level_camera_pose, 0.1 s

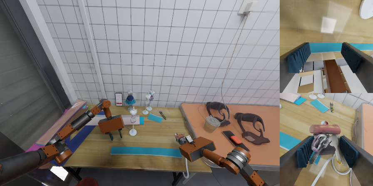R 304 618 350, -14 68 72, 93 -15 33, 47. L -163 669 406, 25 92 -30, 96 -21 17, 60. Base. Camera 739, 1 56 83, 100 -2 0
R576655338486568572593485533047 L459667351525592470596479517060 B500500500

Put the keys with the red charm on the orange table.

R589655338497563578598486515036 L452667356515595472598483495051
